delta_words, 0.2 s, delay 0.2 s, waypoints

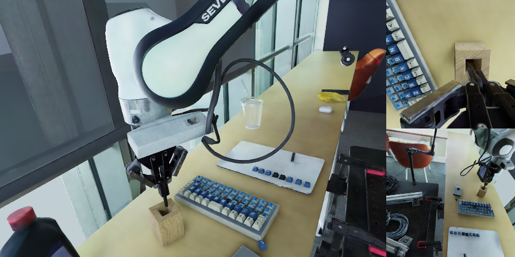R -94 321 407, 2 100 -1, -86 1 -52, 8. Camera 450, -4 41 91, 100 9 0

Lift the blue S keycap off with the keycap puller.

R left 4 down 16 tipleft 1 close 7
